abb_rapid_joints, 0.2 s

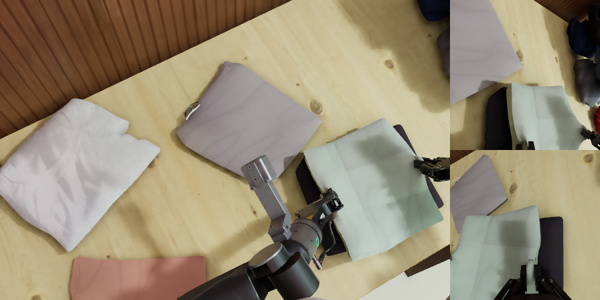R joints -69 38 52 -108 62 38 36, 233 -454 87, 64 33 -70, -3 -89 -45, 10. L joints -38 2 89 -99 -105 -9 55, 265 -260 85, 35 -66 -66, -15 -74 66, 9. Camera 109 41 1092, 31 -17 -94, -48 -88 0
T_ROB_R: MoveAbsJ [-68.9,37.6,51.9,-107.6,62.3,37.8,35.7], vmax, fine, tool0;
T_ROB_R: g_MoveTo 9.6;
T_ROB_L: MoveAbsJ [-38.1,2.4,89.0,-99.4,-105.3,-9.0,54.7], vmax, fine, tool0;
T_ROB_L: g_MoveTo 9.4;

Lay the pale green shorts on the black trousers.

T_ROB_R: MoveAbsJ [-68.7,37.4,50.9,-107.1,61.4,36.3,35.8], vmax, fine, tool0;
T_ROB_R: g_MoveTo 0.0;
T_ROB_L: MoveAbsJ [-37.5,2.9,89.2,-99.0,-105.1,-9.2,52.7], vmax, fine, tool0;
T_ROB_L: g_MoveTo 0.4;
